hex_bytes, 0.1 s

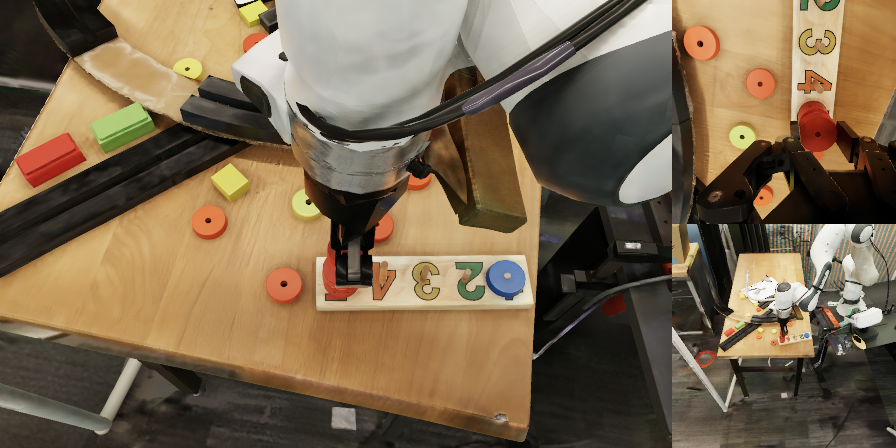R 13 461 212, 0 100 0, 0 0 -100, 35. Camera 544, 0 89 46, 100 0 0

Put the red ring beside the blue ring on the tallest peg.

800800800800800800C31
